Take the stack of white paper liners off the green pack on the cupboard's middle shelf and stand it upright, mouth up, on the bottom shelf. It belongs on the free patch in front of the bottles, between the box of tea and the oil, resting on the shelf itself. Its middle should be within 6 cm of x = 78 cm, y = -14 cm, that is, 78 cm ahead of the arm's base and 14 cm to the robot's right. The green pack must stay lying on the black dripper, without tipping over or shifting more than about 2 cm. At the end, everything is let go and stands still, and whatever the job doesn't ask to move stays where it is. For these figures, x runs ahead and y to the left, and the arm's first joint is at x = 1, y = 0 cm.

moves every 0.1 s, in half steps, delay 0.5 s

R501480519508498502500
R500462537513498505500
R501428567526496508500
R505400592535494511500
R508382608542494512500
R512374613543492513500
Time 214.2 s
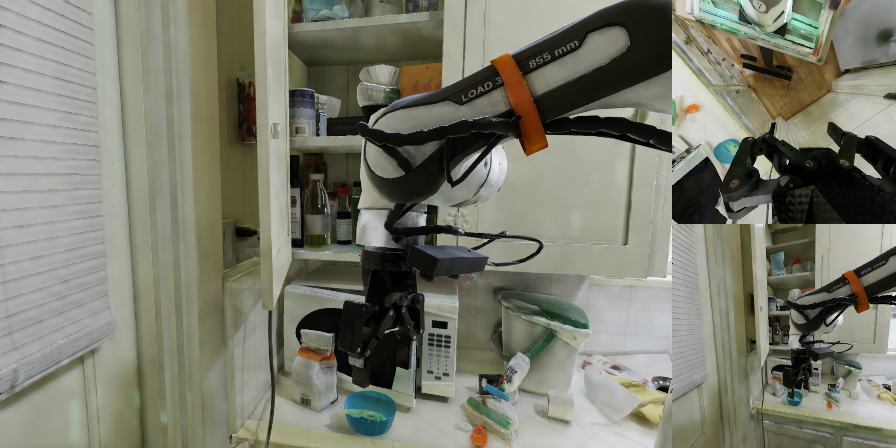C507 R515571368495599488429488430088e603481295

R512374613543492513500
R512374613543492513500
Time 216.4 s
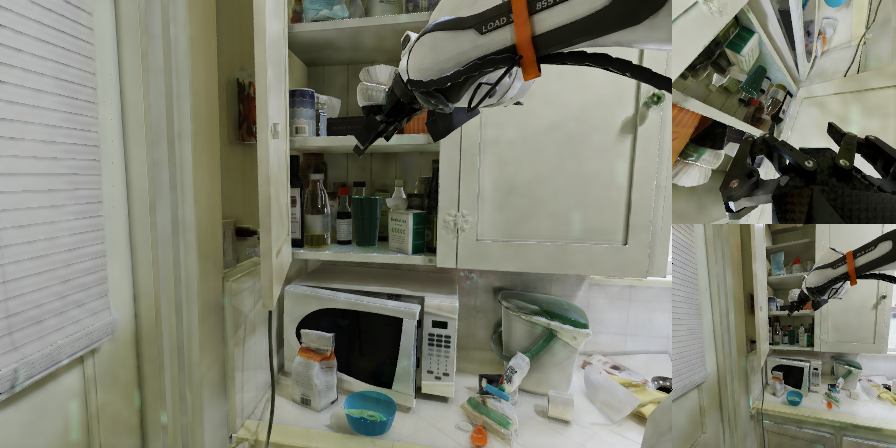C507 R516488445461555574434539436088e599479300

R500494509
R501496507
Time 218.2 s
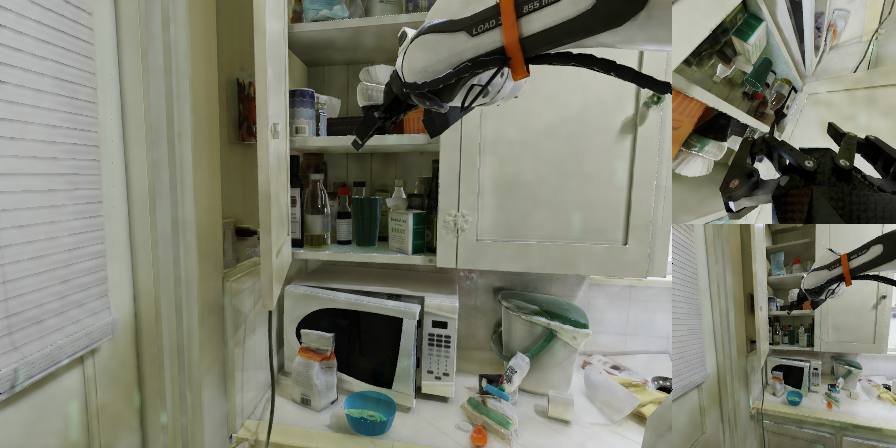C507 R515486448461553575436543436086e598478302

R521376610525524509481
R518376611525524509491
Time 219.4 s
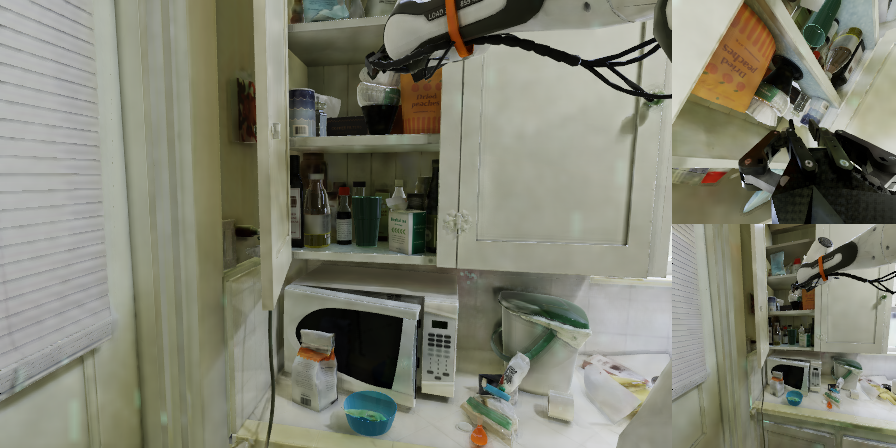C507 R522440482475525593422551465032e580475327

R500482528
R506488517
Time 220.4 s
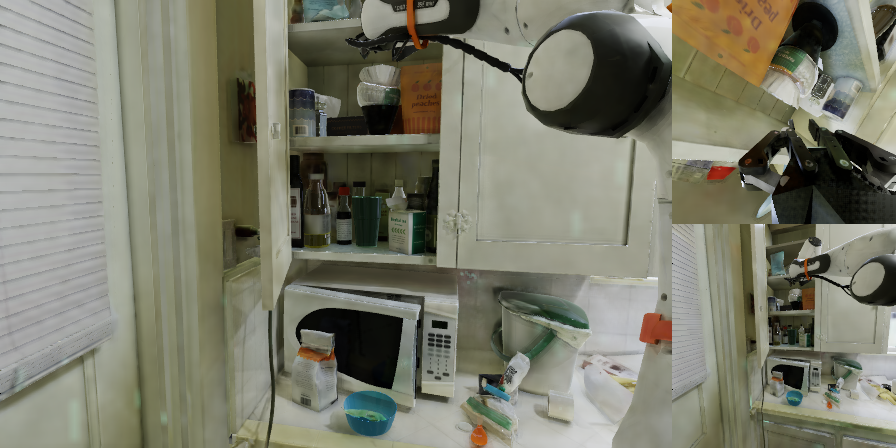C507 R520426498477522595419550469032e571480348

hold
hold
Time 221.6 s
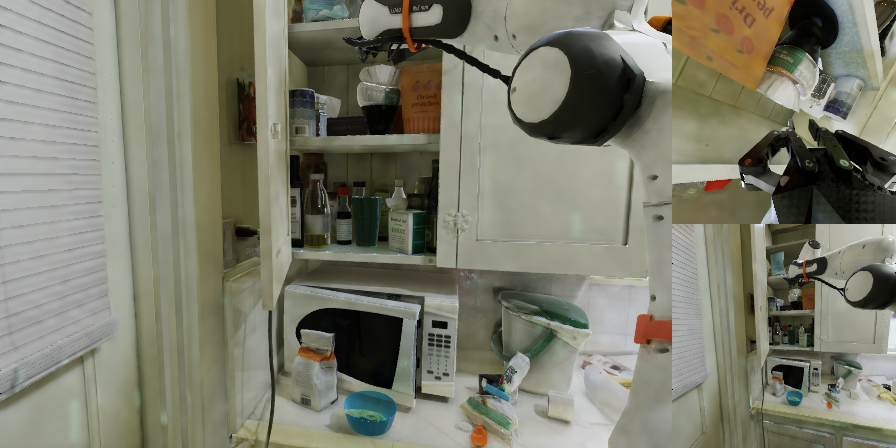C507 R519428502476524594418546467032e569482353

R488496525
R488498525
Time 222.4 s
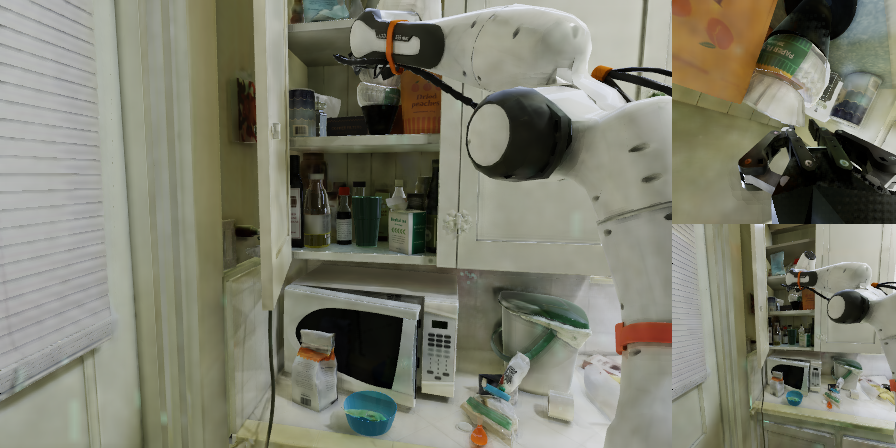C507 R516432514475523594415542467032e564491367

R492494502503498499470
R493494501503500499480e496506507
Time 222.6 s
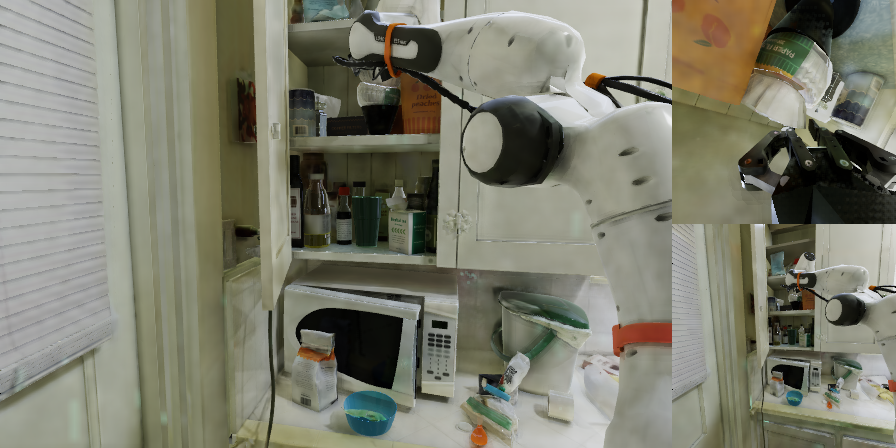C507 R516432515475523594415542467032e564493369

R491496500502500501489
R493498501
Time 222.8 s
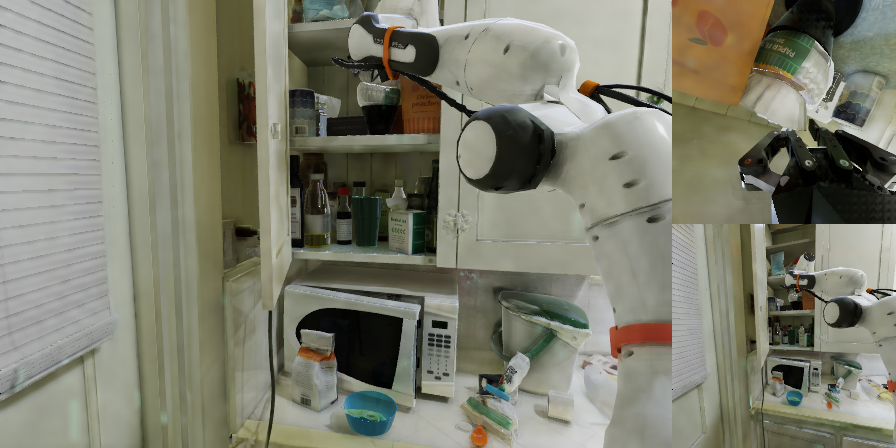C507 R516433517475522594415542467030e563495371

R496500500
Re499498497
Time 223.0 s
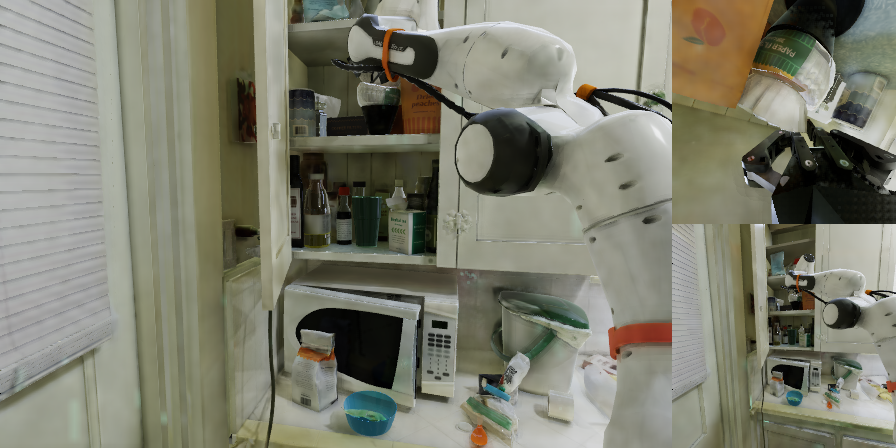C507 R516433517475522594416542467011e563496372

hold
hold
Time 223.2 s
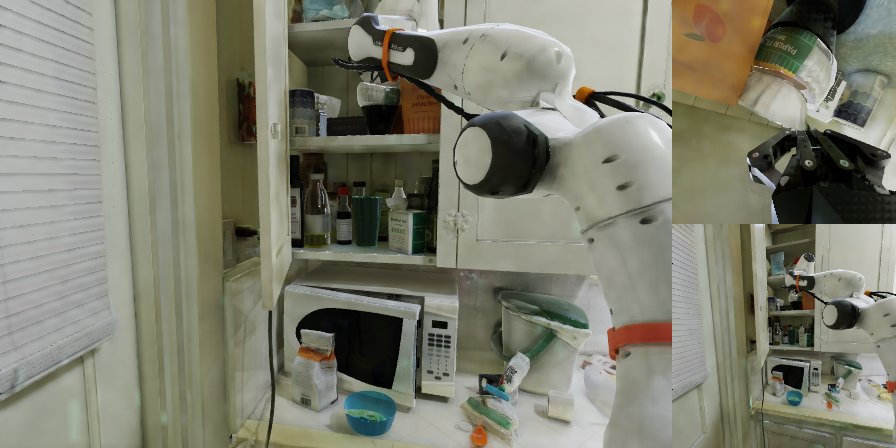C507 R516432517475522594416542467003e563496373

hold
hold
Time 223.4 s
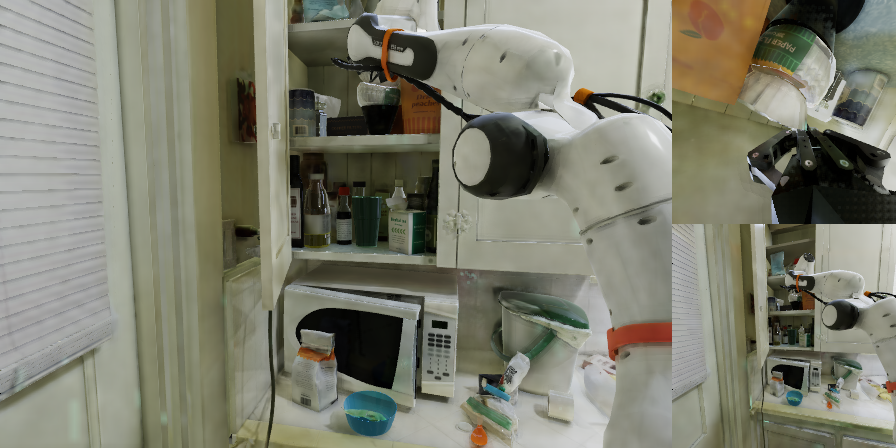C507 R515432517474521594416542467002e563497373

hold
hold
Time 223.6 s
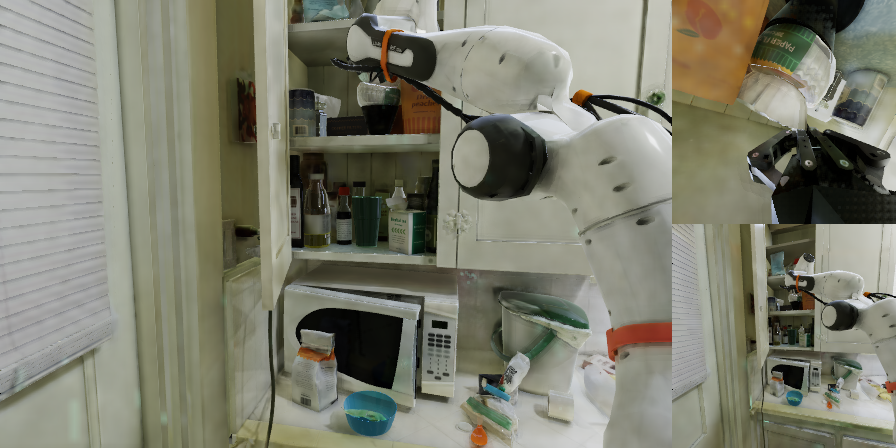C507 R515432517474521594416542467002e562497373

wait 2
R497488496506500501497
R495476493512500502497
R484468480516500504497
R476468468514502503497
R465478444508502502497
R461486423
R473498434
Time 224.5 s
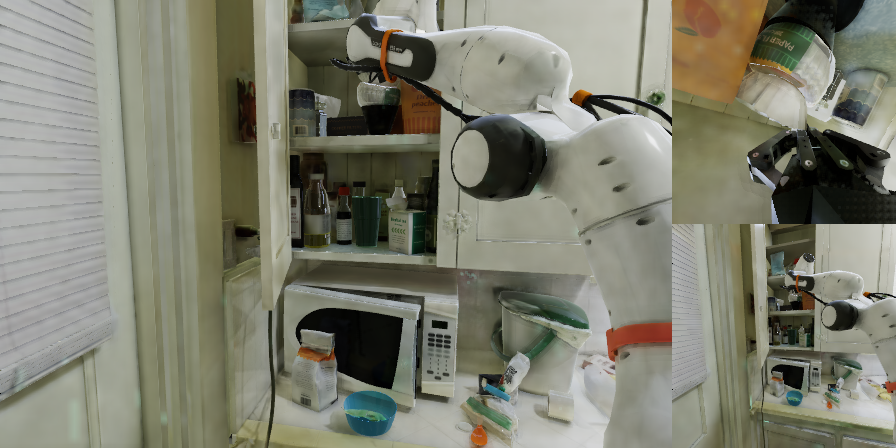C507 R514431517474520594416543468002e562497373

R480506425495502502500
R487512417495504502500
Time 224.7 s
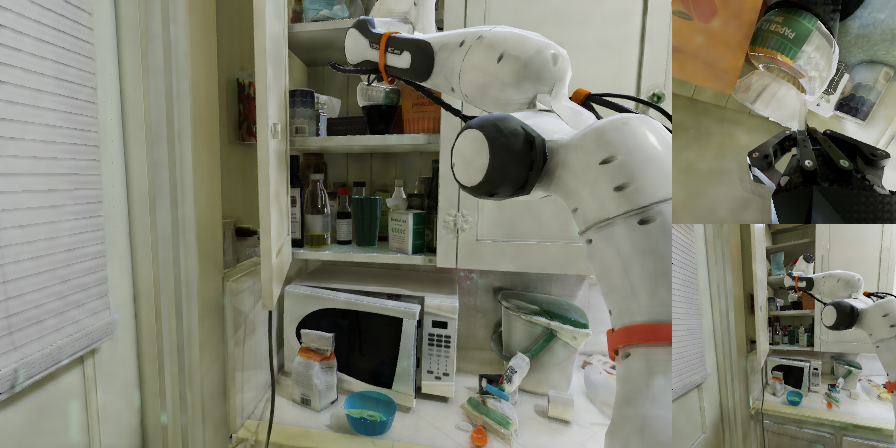C507 R512428516474514596415544470002e562496372

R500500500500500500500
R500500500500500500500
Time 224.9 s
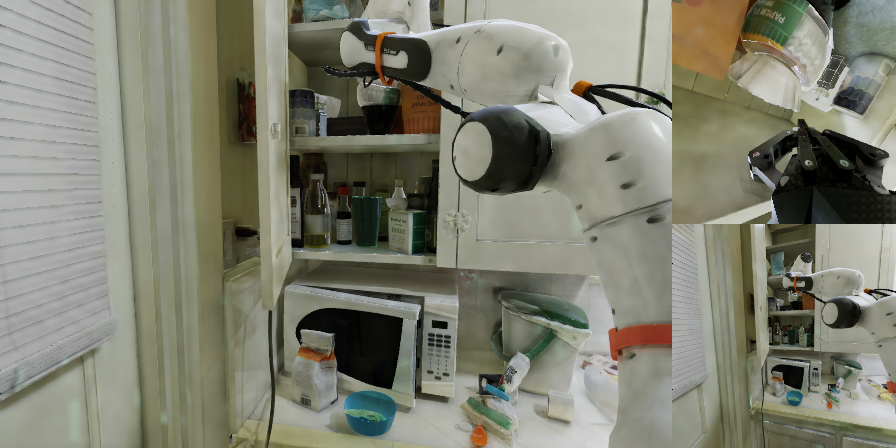C507 R510426514475512596415544472000e561494369

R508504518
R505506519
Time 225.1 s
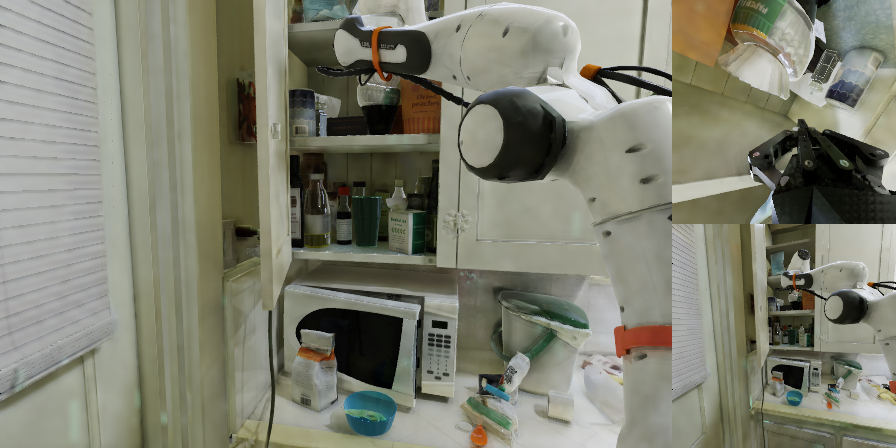C507 R506425508475512596415544472000e562489363

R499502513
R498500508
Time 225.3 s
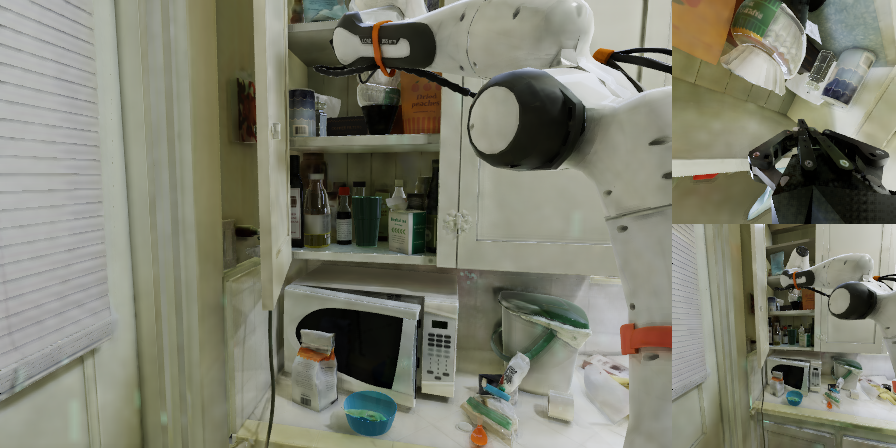C507 R505424504477512596414544474000e562487360

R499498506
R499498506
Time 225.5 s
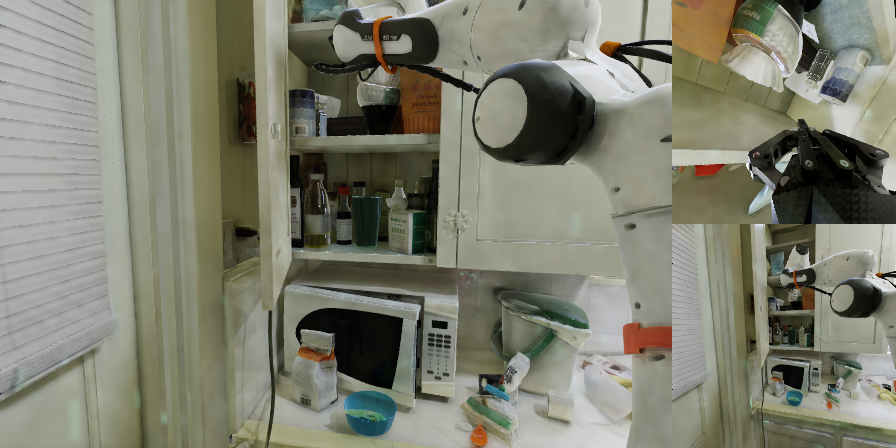C507 R505424504477512597414543474000e563486359

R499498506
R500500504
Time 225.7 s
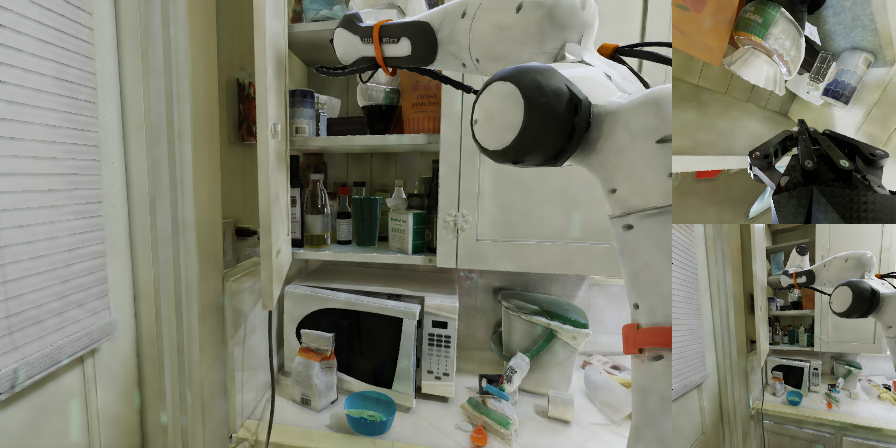C507 R505425505478512597414544475000e562487359

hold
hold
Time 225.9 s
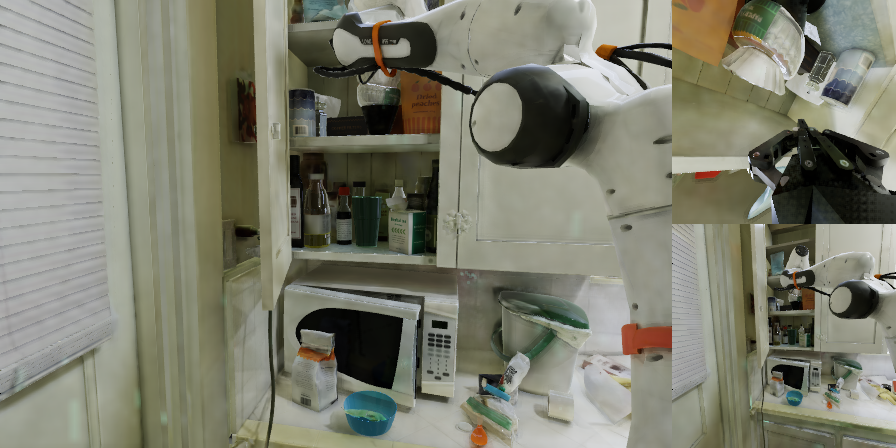C507 R505424505478512597414544474000e562487359

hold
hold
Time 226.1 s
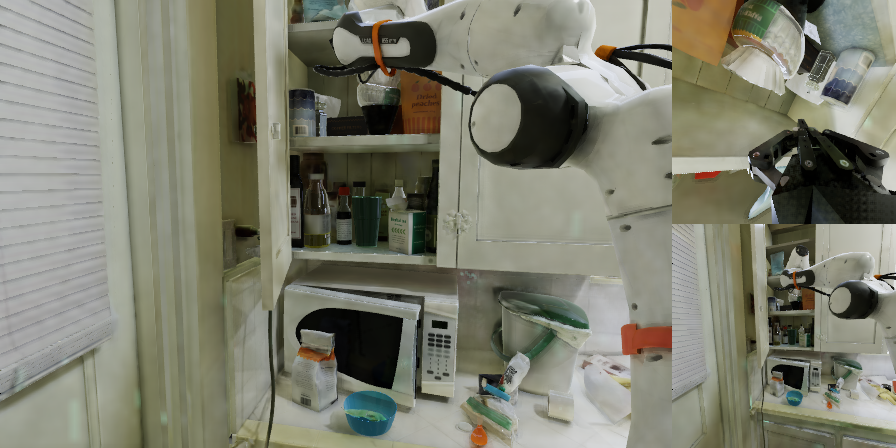C507 R505424505477512597414544474000e562487360

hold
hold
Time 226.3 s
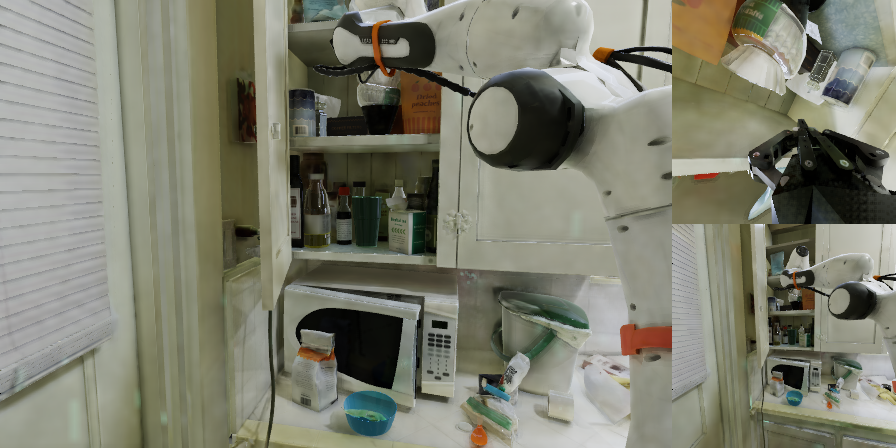C507 R506424506477512597414544474000e562488360

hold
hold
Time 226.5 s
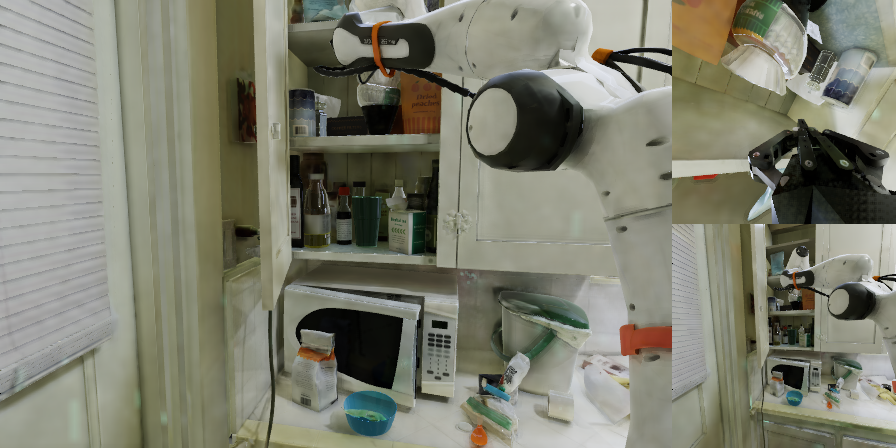C507 R505424506477512597414544474000e562488361

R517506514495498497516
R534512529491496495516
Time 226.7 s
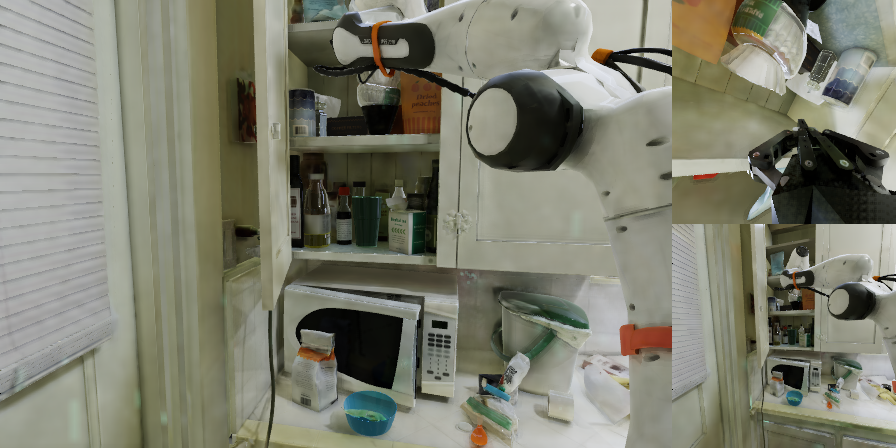C507 R505424506477512597414544474000e562488361

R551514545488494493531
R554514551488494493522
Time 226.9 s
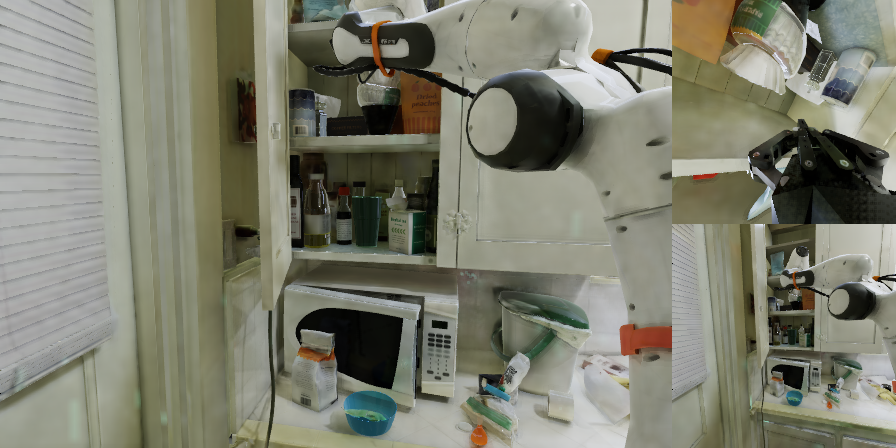C507 R505424506477512596414544474000e562488361

R543510547492496493514
R527512542497496496506e487580592
